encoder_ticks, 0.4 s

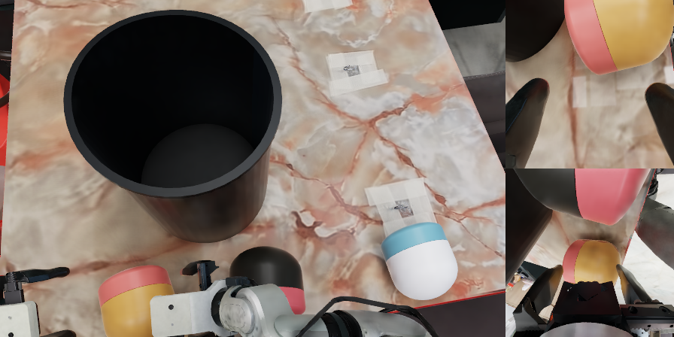R joints -27 -20 60 -36 -25 76 40, 207 34 359, 35 49 -80, -94 12 -33, 73. L joints -15 60 -17 30 -10 -43 -70, 246 202 363, 19 -70 -69, -93 11 -36, 72. Camera 64 -22 1044, 42 -11 -90, -24 -97 0
1745,1821,2734,1641,1767,2914,2499,73,1881,2729,1851,2389,1940,1559,1254,72

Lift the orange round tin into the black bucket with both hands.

1898,1864,2678,1792,1782,2720,2360,73,1744,2608,1770,2597,2121,1462,1284,73
